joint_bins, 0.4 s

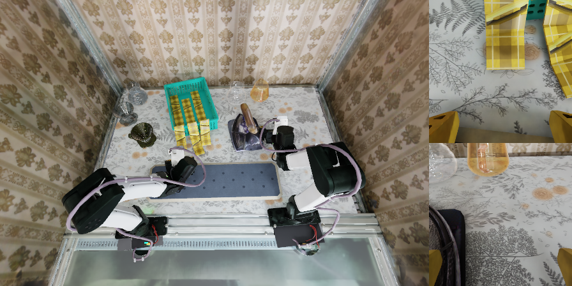R joints 4 90 21 44 10 4, 384 -290 70, 91 -7 -41, -8 -100 1, 93. L joints -54 83 24 8 -40 -39, 268 147 35, 80 4 -60, 6 -100 1, 69. Camera -124 1 852, 50 -1 -87, -7 -100 -3

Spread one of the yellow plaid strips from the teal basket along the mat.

128 128 128 128 128 128 255 137 151 128 157 134 138 192
